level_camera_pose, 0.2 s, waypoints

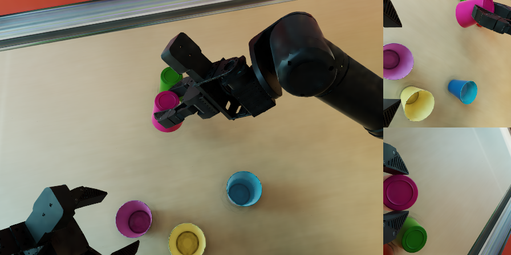R -55 640 299, -58 79 20, 43 9 90, 61. L -128 632 56, 53 78 32, 61 -9 -78, 107. Camera 771, 0 93 36, 100 0 0
R486660325442579520543509590061 L468658264553578532561491422107

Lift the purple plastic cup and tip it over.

R486660325445581521541504591050 L468659263550580533559496419108
